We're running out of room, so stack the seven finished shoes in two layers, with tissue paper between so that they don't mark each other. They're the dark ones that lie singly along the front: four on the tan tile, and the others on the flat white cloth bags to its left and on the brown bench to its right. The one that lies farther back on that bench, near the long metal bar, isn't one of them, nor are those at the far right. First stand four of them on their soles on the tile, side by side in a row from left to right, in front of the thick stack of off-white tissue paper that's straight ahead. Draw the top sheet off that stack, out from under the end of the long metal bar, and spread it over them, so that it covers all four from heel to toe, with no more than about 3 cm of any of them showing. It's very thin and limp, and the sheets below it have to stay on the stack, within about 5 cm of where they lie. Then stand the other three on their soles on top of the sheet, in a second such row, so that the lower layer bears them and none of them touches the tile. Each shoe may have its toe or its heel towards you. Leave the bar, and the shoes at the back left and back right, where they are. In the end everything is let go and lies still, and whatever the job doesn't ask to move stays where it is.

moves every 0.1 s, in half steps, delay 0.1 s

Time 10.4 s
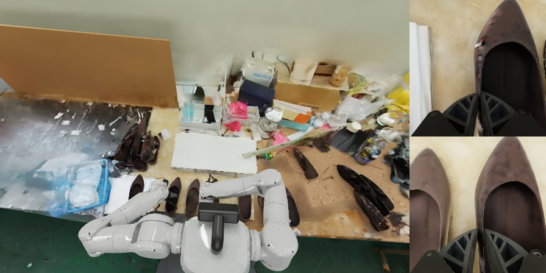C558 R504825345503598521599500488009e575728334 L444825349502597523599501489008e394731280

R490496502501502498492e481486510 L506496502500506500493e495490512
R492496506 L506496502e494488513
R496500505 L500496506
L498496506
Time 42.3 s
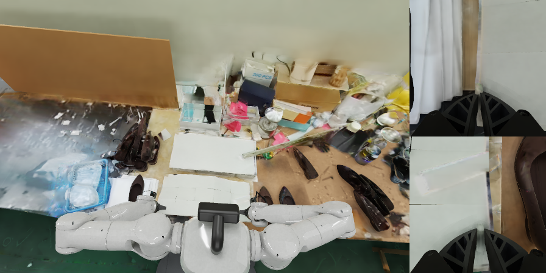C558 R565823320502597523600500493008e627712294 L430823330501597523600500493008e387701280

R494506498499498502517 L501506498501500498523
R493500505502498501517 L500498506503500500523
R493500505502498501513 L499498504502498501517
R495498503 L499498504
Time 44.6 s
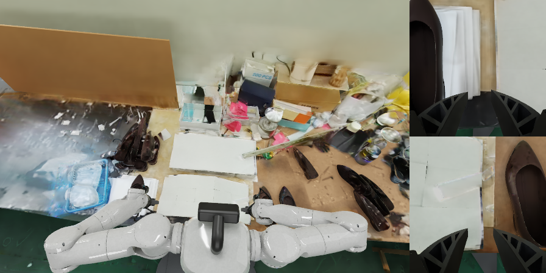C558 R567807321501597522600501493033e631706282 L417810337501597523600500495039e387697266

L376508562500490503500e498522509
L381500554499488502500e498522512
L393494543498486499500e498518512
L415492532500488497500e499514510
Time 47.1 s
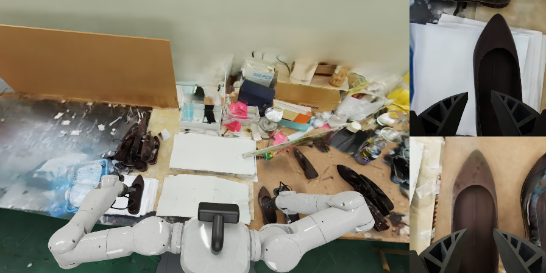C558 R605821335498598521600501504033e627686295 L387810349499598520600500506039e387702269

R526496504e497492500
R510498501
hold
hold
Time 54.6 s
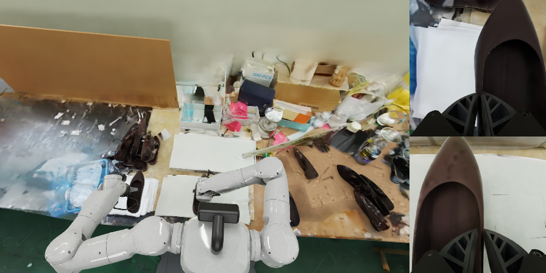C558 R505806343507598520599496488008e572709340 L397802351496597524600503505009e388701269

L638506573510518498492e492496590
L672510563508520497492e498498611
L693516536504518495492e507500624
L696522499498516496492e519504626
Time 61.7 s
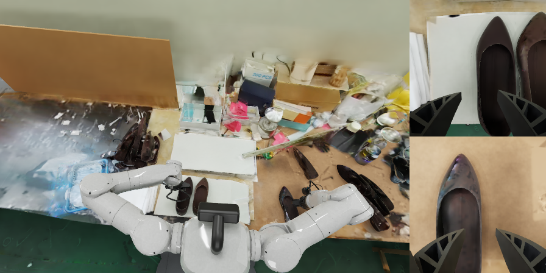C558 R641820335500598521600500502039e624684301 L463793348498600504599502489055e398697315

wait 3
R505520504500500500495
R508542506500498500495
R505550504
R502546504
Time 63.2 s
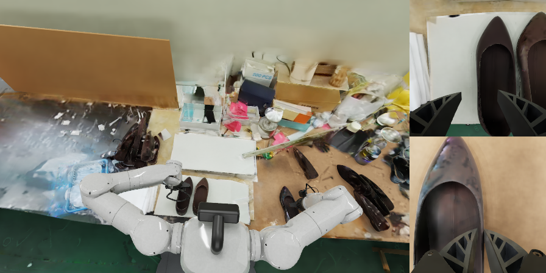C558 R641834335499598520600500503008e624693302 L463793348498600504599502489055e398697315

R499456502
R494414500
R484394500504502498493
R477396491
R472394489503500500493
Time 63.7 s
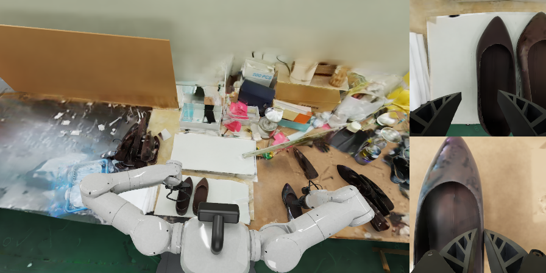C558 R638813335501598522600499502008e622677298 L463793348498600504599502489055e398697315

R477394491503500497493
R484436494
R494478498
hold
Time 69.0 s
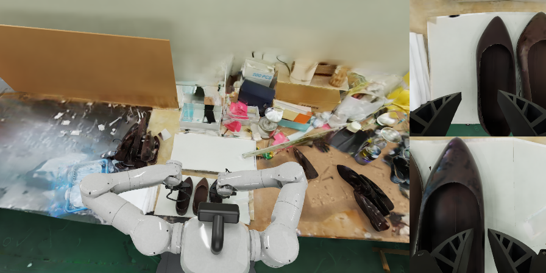C558 R527813343503600504599498488023e593707333 L463793348498600504599502489055e398697315

R493382505503500503533e534460484
R495384503502500501529e534468482
R495430503500500503517
R493474505
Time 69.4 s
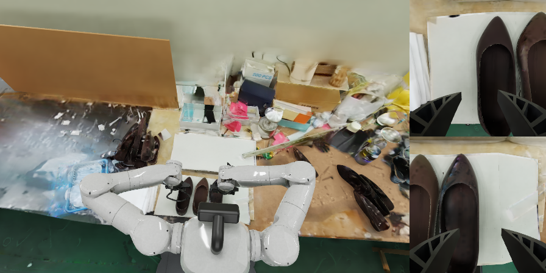C558 R526793344502600505599498488056e598701331 L463793348498600504599502489055e398697315

hold
hold
hold
hold
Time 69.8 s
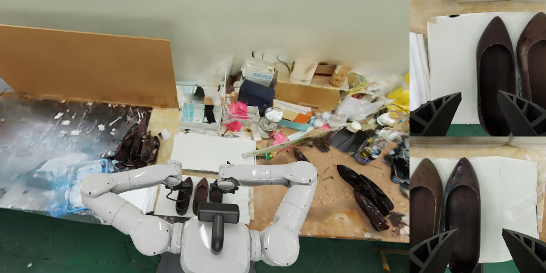C558 R526793343502600505599499488056e598700331 L463793348498600504599502489055e398697315

hold
hold
hold
hold
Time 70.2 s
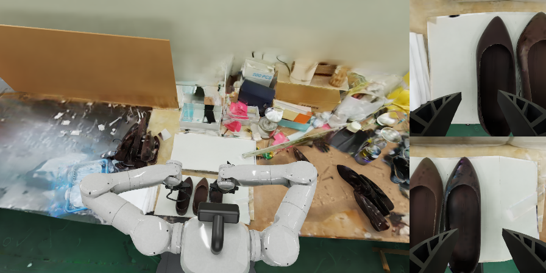C558 R526793343502600505599499488056e598700331 L463793348498600504599502489055e398697315

hold
hold
hold
hold
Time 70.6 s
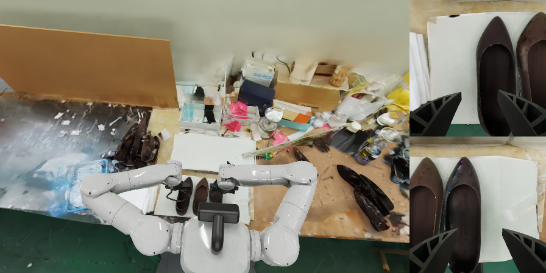C558 R526793343502600505599499488056e598700331 L463793348498600504599502489055e398697315

done
